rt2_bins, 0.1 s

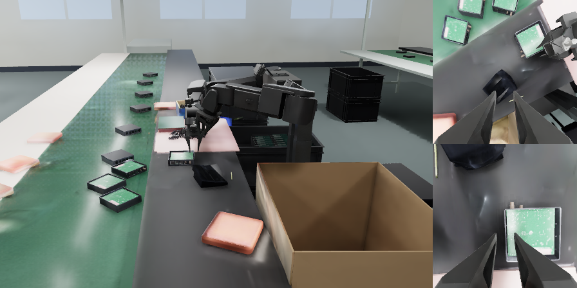R 411 157 51, 3 38 -93, 100 -6 0, 31. L 384 328 187, 30 -17 -94, -50 -87 0, 31. Camera 475 1723 650, -10 -93 -34, -99 10 0

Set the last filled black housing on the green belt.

0 128 129 126 128 128 128 173 128 128 128 128 128 128 174
